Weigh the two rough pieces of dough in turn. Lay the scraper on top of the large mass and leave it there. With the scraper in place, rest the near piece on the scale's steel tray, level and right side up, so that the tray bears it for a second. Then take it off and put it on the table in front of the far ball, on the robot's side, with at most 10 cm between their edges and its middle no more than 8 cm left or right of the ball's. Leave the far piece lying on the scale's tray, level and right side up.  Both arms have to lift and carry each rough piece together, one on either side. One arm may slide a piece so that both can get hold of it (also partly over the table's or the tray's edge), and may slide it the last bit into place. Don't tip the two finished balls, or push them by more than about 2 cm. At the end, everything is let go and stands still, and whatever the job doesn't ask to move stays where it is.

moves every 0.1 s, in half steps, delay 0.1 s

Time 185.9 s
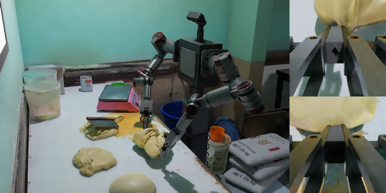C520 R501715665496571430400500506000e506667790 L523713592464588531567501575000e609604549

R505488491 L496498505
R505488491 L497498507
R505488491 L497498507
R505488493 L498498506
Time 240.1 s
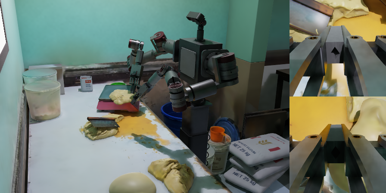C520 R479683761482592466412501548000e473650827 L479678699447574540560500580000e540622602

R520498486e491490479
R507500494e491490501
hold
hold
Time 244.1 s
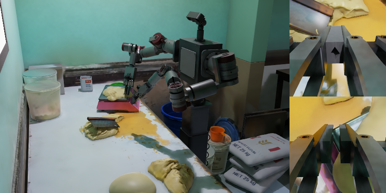C520 R465688780483593467412501548027e479641860 L479678699447574540560500580000e540622602

R518386464497496503523
R510410474497498503509
R506438479
R504472489
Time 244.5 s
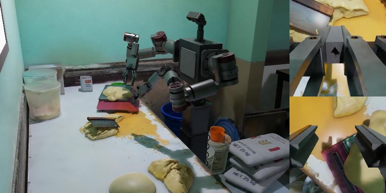C520 R468671776482592465412501547049e468638844 L479678699447574540560500580000e540622602

R500490494
Re496492505
hold
hold
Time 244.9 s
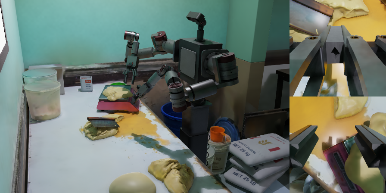C520 R468670775482592465411501546049e467636841 L479678699447574540560500580000e540622602

hold
hold
hold
hold
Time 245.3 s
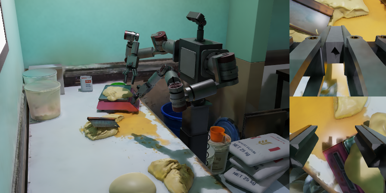C520 R468670775482592465411501546049e467636842 L479678699447574540560500580000e540622602

hold
hold
hold
hold
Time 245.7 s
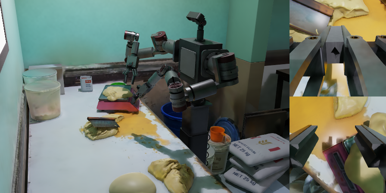C520 R468670775482592465411501547049e467636842 L479678699447574540560500580000e540622602

hold
hold
hold
hold
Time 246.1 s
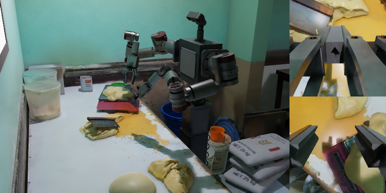C520 R468670775482592465411501547049e467636842 L479678699447574540560500580000e540622602

done
